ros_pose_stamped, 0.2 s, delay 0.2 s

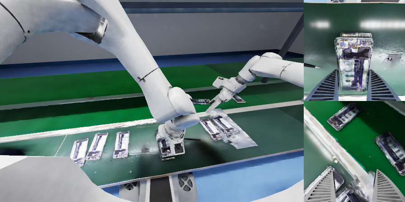R 366 -352 80, 20 32 -92, 85 -53 0, 100. L 127 -35 50, 38 6 -92, -18 98 -1, 73. Base. Camera -235 26 572, 81 2 -59, 2 -100 -1
right_pose: {position: {x: 0.3659, y: -0.3520, z: 0.0797}, orientation: {x: -0.859, y: -0.474, z: -0.171, w: 0.094}}
right_gripper: {position: 0.0999}
left_pose: {position: {x: 0.1274, y: -0.0353, z: 0.0498}, orientation: {x: -0.087, y: 0.977, z: 0.014, w: 0.194}}
left_gripper: {position: 0.0731}
base: {forward: 0.0000, left: 0.0000, turn_left: 0.000}

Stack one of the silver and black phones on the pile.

right_pose: {position: {x: 0.3659, y: -0.3521, z: 0.0799}, orientation: {x: -0.859, y: -0.474, z: -0.171, w: 0.094}}
right_gripper: {position: 0.1006}
left_pose: {position: {x: 0.1249, y: -0.0339, z: 0.0375}, orientation: {x: -0.089, y: 0.977, z: 0.016, w: 0.192}}
left_gripper: {position: 0.0683}
base: {forward: -0.0001, left: -0.0001, turn_left: 0.000}
